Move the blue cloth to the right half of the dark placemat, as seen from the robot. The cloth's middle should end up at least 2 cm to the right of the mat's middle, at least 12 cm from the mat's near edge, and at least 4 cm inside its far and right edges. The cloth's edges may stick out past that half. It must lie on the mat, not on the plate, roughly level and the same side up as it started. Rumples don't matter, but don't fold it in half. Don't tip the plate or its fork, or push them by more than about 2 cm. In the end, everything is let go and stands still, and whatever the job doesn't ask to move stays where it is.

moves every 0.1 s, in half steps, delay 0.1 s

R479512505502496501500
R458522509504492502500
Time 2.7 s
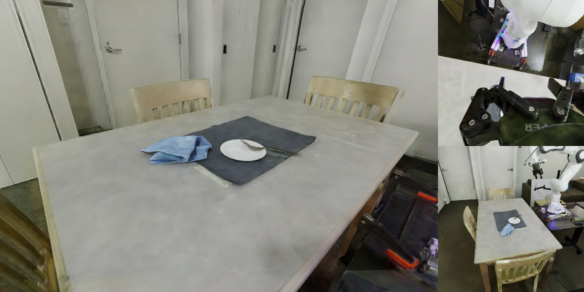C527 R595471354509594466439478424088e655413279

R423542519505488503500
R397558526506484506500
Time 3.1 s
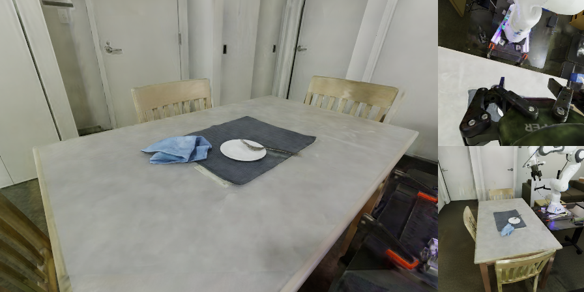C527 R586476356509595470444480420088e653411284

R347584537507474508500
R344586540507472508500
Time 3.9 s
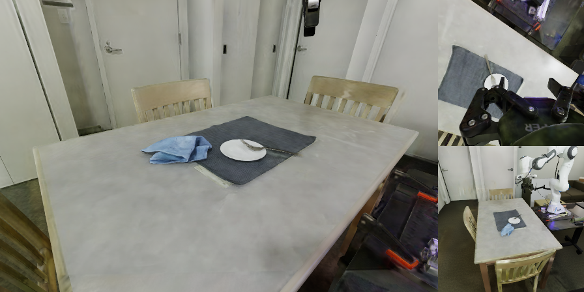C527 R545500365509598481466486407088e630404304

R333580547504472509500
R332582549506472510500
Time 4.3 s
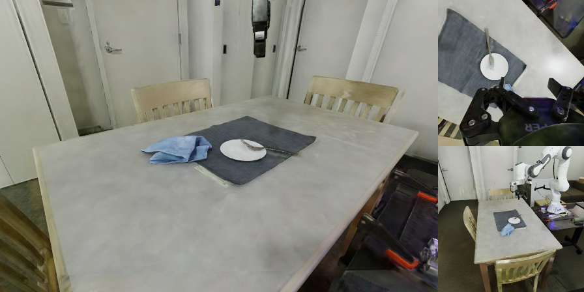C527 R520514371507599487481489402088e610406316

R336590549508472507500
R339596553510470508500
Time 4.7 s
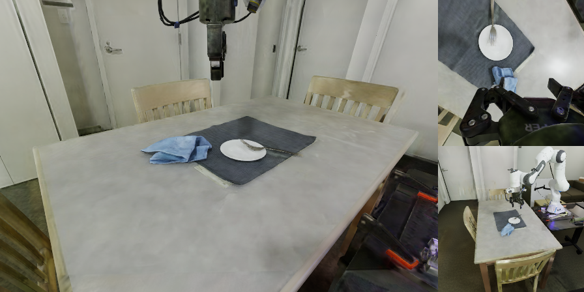C527 R499527375505600491494492401088e592414326

R359608548511472506500
R373604544511474506500
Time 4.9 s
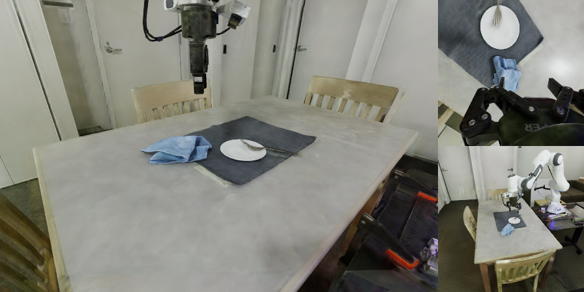C527 R491533377504600493499493400088e586419329

R395590538509478505500
R413578534508482507500
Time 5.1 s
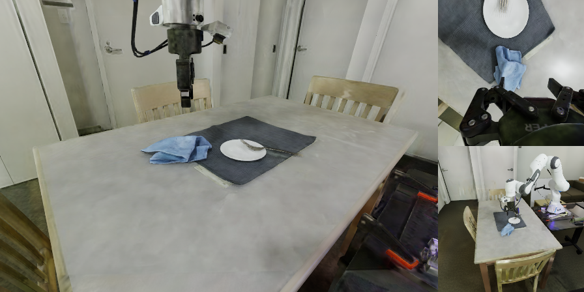C527 R481543380503600496506496400088e577427333

R433556530506486506500
R448540524506488506500
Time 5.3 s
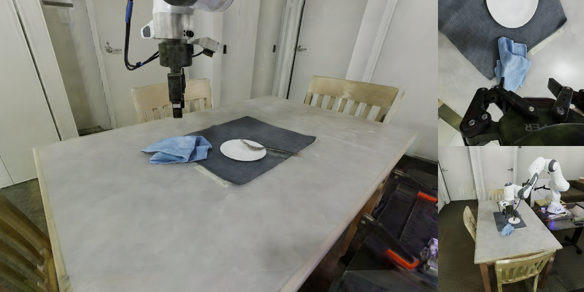C527 R476549381502600497510497401088e572432335

R464520519504490505500
R474506513504494505500
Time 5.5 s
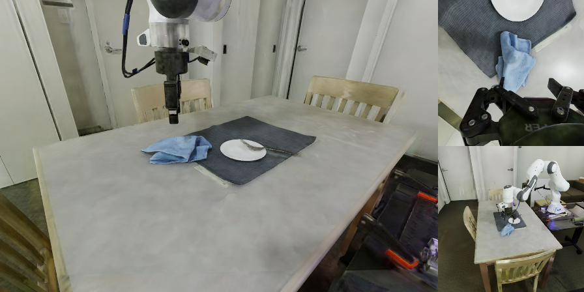C527 R473553383502600498512498401088e570435336

R481498510504494502500
R485496510
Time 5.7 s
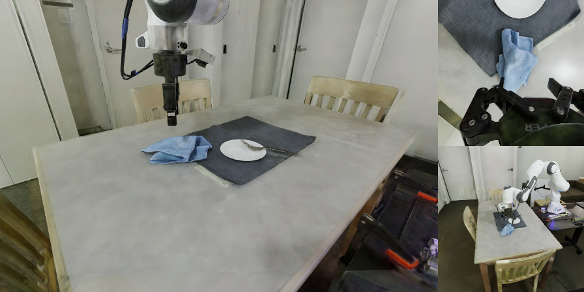C527 R472553383501600498513498401088e569436336

R486496508
R489498508
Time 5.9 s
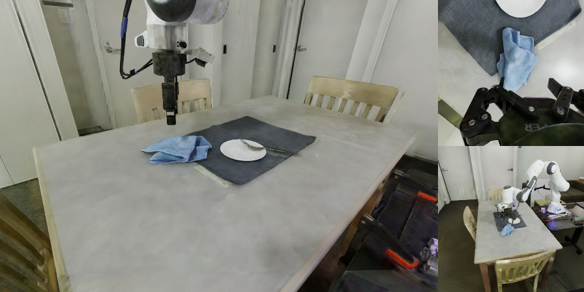C527 R472553383501600499513499401088e569436336

R492500507
R495502504
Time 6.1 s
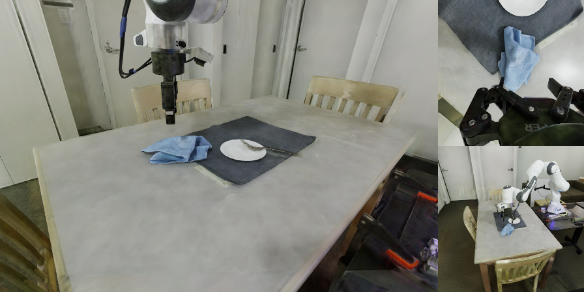C527 R471553384501600500514500401088e569437336

hold
hold
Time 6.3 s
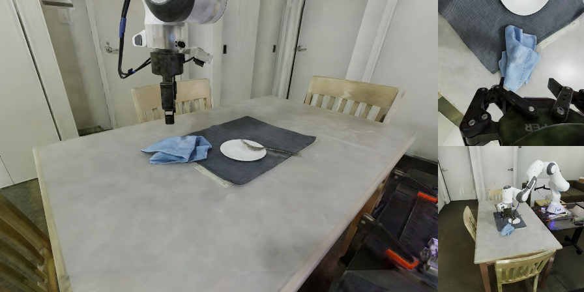C527 R470553384500600500515500401088e569437337

hold
hold
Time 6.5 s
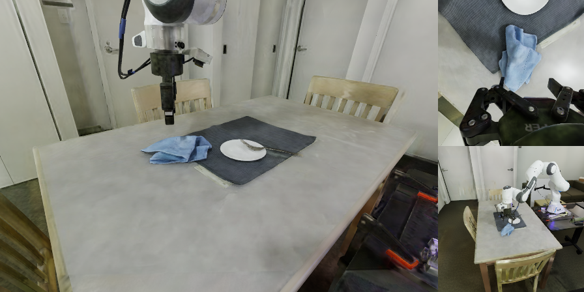C527 R470553384500600500515500401088e569437337

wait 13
R517510511499504502500
R530524524500506500500
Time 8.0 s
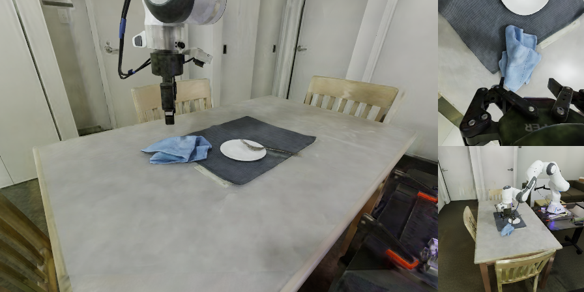C527 R470553384501600500515500401088e569437337

R542542532499508502500
R545554534501508503500
